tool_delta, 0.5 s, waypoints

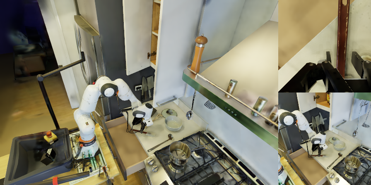R 28 1260 1078, -16 99 4, 28 1 96, 42. Camera 1290, 0 59 81, 100 0 0

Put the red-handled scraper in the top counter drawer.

R496501518500500501499
